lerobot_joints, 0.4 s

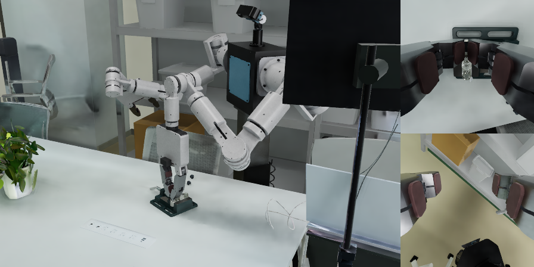R joints 161 -101 -83 -35 118 -135 -107, 382 -558 181, -49 -61 -62, -87 28 41, 101. L joints -137 -82 140 -106 -49 124 -87, 482 272 68, 0 0 -100, 30 -95 0, 19. Camera 903 1738 885, -32 -88 -34, -94 34 0
{"right_j1.pos": 161.2, "right_j2.pos": -101.4, "right_j3.pos": -83.4, "right_j4.pos": -35.4, "right_j5.pos": 118.4, "right_j6.pos": -134.7, "right_j7.pos": -107.3, "right_grip.pos": 100, "left_j1.pos": -136.8, "left_j2.pos": -81.8, "left_j3.pos": 139.8, "left_j4.pos": -105.6, "left_j5.pos": -48.6, "left_j6.pos": 124.0, "left_j7.pos": -87.4, "left_grip.pos": 19}

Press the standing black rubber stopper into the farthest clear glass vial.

{"right_j1.pos": 161.2, "right_j2.pos": -101.4, "right_j3.pos": -83.4, "right_j4.pos": -35.4, "right_j5.pos": 118.4, "right_j6.pos": -134.7, "right_j7.pos": -107.3, "right_grip.pos": 100, "left_j1.pos": -136.4, "left_j2.pos": -81.5, "left_j3.pos": 139.9, "left_j4.pos": -105.8, "left_j5.pos": -48.2, "left_j6.pos": 123.6, "left_j7.pos": -87.1, "left_grip.pos": 18}
